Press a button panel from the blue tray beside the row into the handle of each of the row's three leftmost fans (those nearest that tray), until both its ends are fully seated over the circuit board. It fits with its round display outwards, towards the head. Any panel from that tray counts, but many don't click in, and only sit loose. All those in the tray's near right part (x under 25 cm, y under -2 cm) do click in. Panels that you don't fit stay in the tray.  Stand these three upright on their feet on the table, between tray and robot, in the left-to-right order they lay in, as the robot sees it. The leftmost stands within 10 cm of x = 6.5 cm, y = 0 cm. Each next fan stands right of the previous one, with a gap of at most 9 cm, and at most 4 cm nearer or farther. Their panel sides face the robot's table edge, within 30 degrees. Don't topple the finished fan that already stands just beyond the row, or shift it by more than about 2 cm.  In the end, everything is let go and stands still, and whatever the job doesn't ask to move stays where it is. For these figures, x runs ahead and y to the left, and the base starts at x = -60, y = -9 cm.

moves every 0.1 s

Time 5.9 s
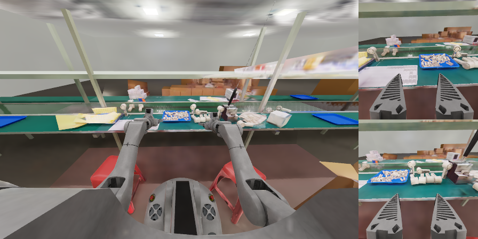C530 R558619439503547588600500497119e553593282 L447611443495540591600505503119e436592283 E500530

R489502486495496499460 L506493487498507501460 B500500501 E501498
R478504472489492497460 L513485473496515502460
R469505460485488496460 L515481461494520504460
R466504455483487495460 L515479455493523506460
R468505450487486496461 L514478453493524506465
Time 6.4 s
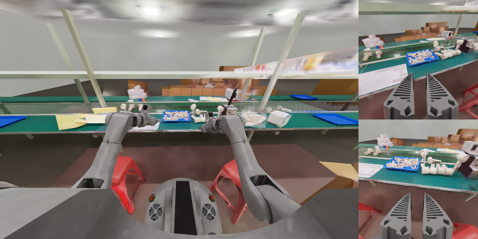C530 R544622422491564576599497515034e558592284 L458602426523548584595508470037e419586281 E500530

R483501471489493496485 L504486473496513504488
R483504459483491493500e580470535 L504484474497513504500
R477507440478490492500e573464539 L517478460494521504500
R476509423474489491500e608435543 L514474455494524506500
R480511408471491490500e631402545 L512473456494524506500
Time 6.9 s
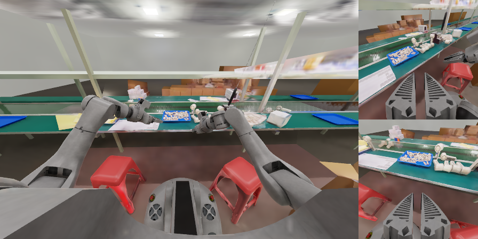C530 R526621413481570568595496530025e576586292 L468593406548558566577508437030e399569282 E500530

R493516396468496489500e632378547 L512472457494523506500
R521530381463505487500e625358543 L512470458495523506500
R552542373460515486500e609344537 L513469458496524505500e476437505
R577546379460523484500e588350527 L510471465496521504500e482442505
R588544387462528484500e566362519 L504472474498516505500
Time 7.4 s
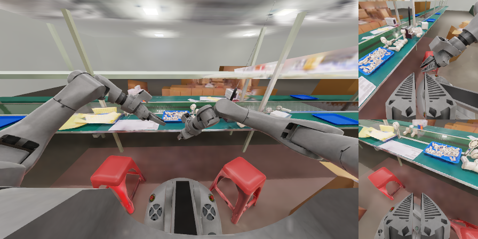C530 R502621385474582551587497550025e600559307 L478582382564569534544504410030e387543285 E500530

R593536413468529486500e550391508 L502480488500508502500
R588523442477527488500e536420500 L499489500
R565505475488520492500e523449496 L500497500e498494499
R522486507500508498500 L501497499e499494499
R502493505 L499498502
